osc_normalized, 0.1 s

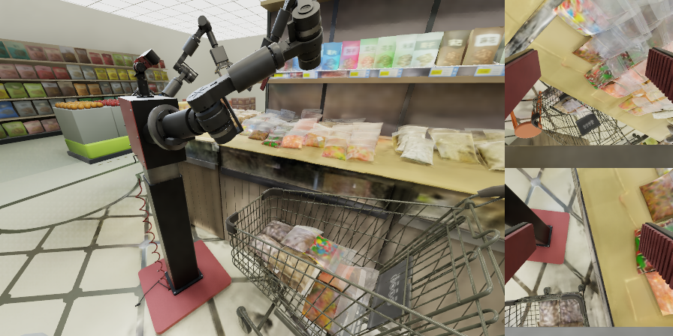R 383 -199 331, -6 48 -87, 99 12 0, 83. L 539 263 380, 17 -42 -89, 90 -30 31, 84. Camera -266 -973 360, 58 71 -40, 78 -63 0

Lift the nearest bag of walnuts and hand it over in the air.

[0.000, 0.000, 0.000, 0.000, 0.000, 0.000, -1.00, 0.229, 0.128, -0.110, 0.072, -0.119, 0.006, -0.99]
